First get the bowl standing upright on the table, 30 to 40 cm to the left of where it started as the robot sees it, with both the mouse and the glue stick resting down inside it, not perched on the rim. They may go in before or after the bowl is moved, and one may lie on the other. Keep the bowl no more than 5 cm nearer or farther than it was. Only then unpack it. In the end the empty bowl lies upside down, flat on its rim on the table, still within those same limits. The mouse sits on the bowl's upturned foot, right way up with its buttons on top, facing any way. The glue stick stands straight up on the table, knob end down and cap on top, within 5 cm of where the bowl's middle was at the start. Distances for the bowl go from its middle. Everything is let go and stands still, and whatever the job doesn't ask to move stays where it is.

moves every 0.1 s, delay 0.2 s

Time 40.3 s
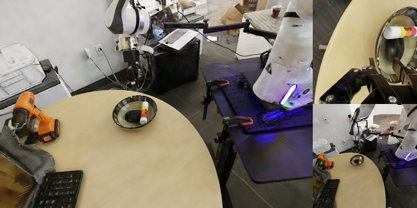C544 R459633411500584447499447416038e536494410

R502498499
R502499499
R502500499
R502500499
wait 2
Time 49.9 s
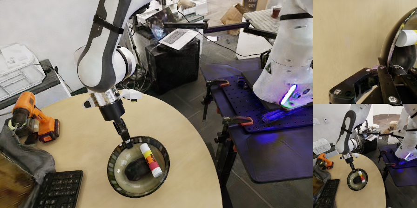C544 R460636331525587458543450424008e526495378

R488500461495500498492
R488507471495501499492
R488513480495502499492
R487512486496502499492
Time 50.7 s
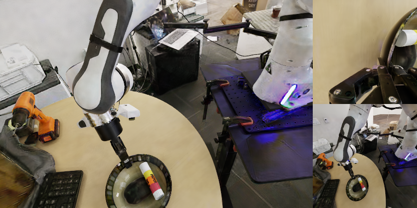C544 R460642318527586458543450425008e523501373

R488509489496501500492
R489508489496501500492
R488506489496501500492
R489506490496501500492
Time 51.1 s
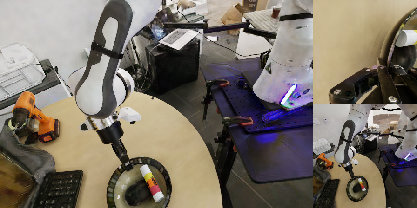C544 R460645318527586458543450425008e521503372

R489507490496501500492
R489507490496501500492
R489507490496500500492
R490507490496500500492
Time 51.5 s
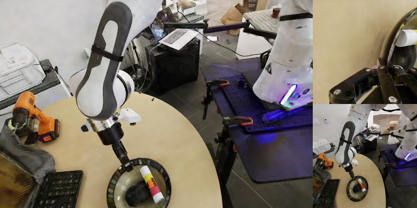C544 R460646318527586458543450425008e521504372

R490506490496500500492
R490506490496500500492
R491506490496500499492
R491505492496500499492
R493504494497500499492
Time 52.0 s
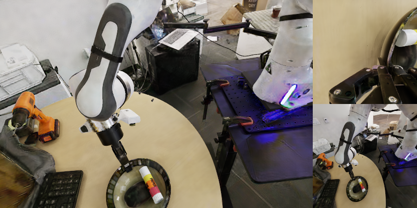C544 R459646317527586457543449425008e521505372

R496502497
R498501499
hold
hold
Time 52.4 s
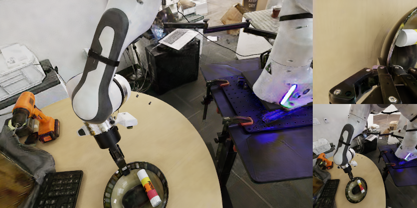C544 R457647315528585455543447427008e519508372

hold
hold
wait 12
R500500502500500501528
R500500502500500501528
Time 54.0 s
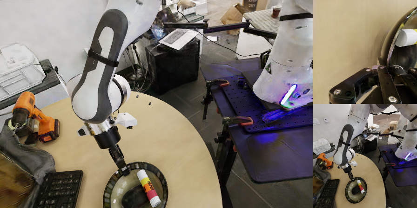C544 R457647315528585454542447427008e519508373

R501499501500500501527
R503499501500500500517
R503499500500499500508
R503499500
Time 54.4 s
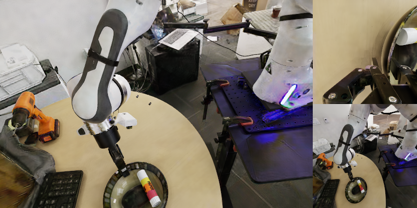C544 R457648316527585454542447426036e519508373

hold
hold
hold
hold
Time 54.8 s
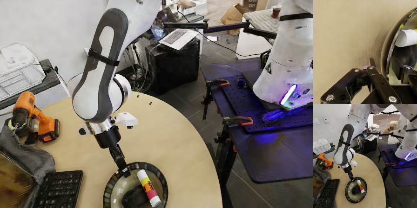C544 R457647316527585454542447427036e520508373

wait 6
R496487505
R493474510
R499461500510500503515
R508453488520500504515
R523458466533500507532
